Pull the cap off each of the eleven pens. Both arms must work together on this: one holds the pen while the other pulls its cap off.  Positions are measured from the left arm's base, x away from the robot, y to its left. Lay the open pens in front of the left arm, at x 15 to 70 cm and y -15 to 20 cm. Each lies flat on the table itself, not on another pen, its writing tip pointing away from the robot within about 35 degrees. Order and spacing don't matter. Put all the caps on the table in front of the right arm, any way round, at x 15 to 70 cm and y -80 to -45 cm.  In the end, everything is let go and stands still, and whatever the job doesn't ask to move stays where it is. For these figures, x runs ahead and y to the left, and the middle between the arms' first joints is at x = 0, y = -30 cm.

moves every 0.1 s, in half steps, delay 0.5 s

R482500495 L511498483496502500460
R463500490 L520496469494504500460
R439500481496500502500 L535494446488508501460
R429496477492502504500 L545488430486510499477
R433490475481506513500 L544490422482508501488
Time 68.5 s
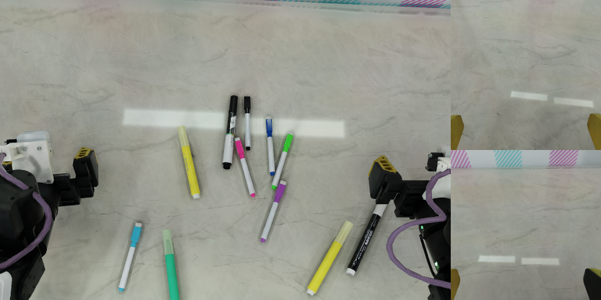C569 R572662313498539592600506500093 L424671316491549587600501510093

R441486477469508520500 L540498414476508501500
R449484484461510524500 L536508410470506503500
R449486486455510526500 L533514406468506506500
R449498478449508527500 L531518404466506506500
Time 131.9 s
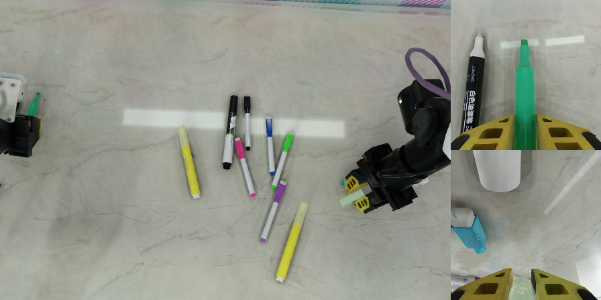C569 R554683300460590484539501408014 L407681334507582557599501487014

R518520497498502492490 L518524491500510492490
R518518497498502492490 L518524491500510492490
R518518497498502492490 L517526489500510492490
R516516497498502492490 L517526489500510492490
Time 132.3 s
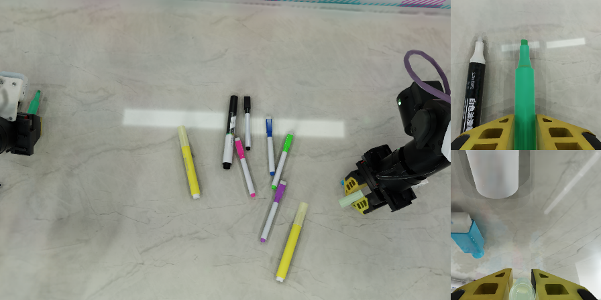C569 R554684300460590484539500408014 L407681336507581559599502487014

R512512497498502494490 L515524489498510492490
R506506498 L512514493500508494490
L506504498502504496490
hold
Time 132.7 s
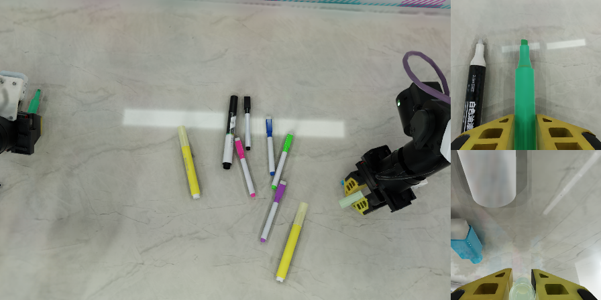C569 R554685300461591483539500408014 L407682336507580559599502487014

hold
hold
hold
R498498500500500502514 L498498500498500500514
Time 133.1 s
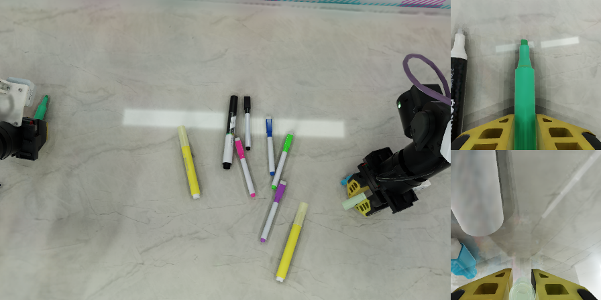C569 R556687299464592483539498408014 L409685335511581558598499483014

R498498500500500502514 L498498500498500500509
R498498500500500502512 L498498500500500500507
hold
hold
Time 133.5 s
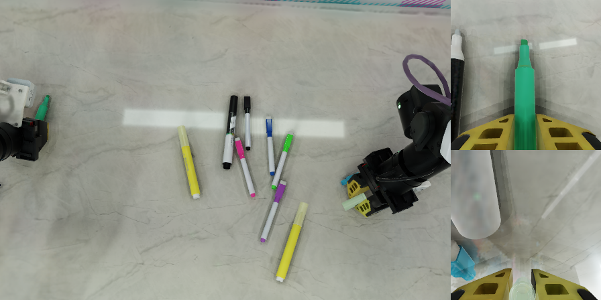C569 R556687299464592483538497408014 L409685335512580559598498482014

hold
hold
R498484500 L500482500
R498470500 L500468500
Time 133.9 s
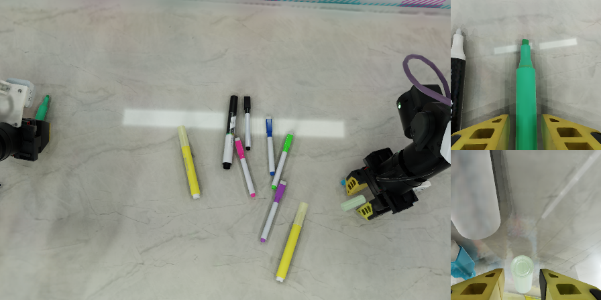C569 R556687299464592483538497408026 L409685335512580559598498482023

R496444500 L506440498
R494416500 L512410499
R484394505506492508500 L530392497502494502500
R474382503509486516500 L546386496504492502500
R456390496511482519500 L567410485502486502500
R443404491511478521500 L579434476498484502500
R445428487509480520500 L579456472496480502515
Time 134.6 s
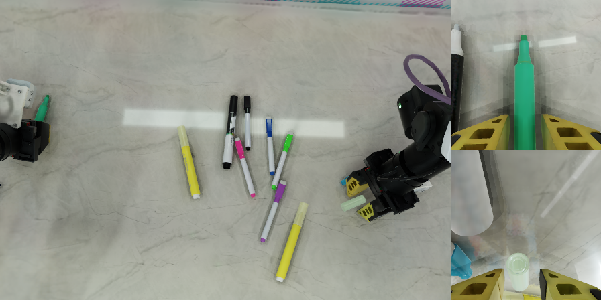C569 R557686299464591481538496408026 L409684334513581557598497482023

R447442491509482516500 L574470466496476502515
R464450496511488511500 L572482462496472502508
R478452501512490507500 L572490460496470502500
R484454503512492505500 L570492461498470504500
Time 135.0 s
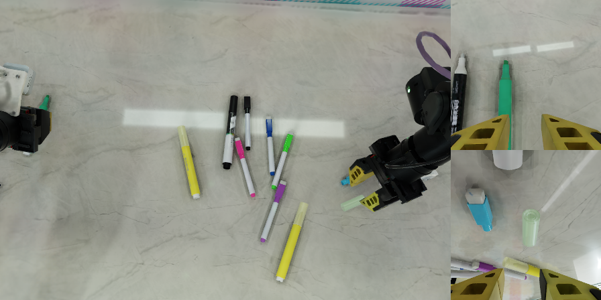C569 R554676301460590481540499408026 L417670334513579560598497482023

R486454503512492505500 L566490463500468504500
R486454503512492505500 L564488463500468504500
R486454503512492505500 L562486465502468504500
R488458503510494504500 L562486465502466504500
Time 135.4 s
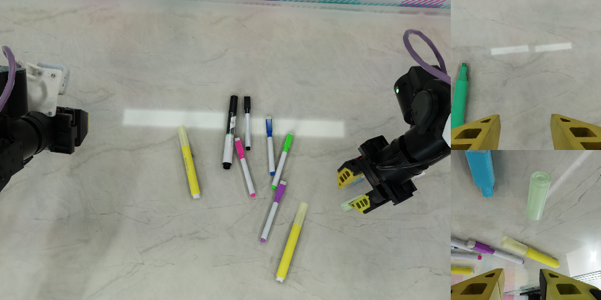C569 R549673299456587478545500411026 L432667331511580559599497486037

R492472502506496504500 L563484471502466506500
R496490500 L565484475504468506500
L565486481504468506500
R502506500 L563502479502468506500
